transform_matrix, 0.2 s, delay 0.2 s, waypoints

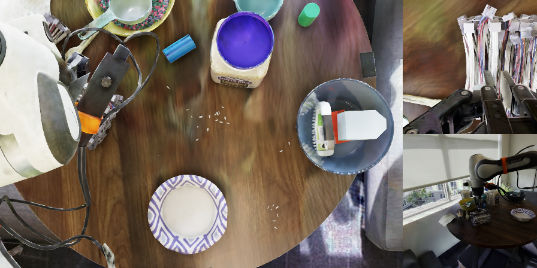R 720 183 79, 0 -1 -100, -89 46 0, 13. Camera 614 -64 852, 5 3 -100, 0 -100 -3
matrix: -0.465 -0.886 0.000 0.720 -0.885 0.465 -0.006 0.183 0.005 -0.003 -1.000 0.079; gripper: 0.013

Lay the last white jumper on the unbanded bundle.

matrix: -0.466 -0.885 -0.002 0.712 -0.885 0.466 -0.005 0.188 0.006 0.000 -1.000 0.169; gripper: 0.053
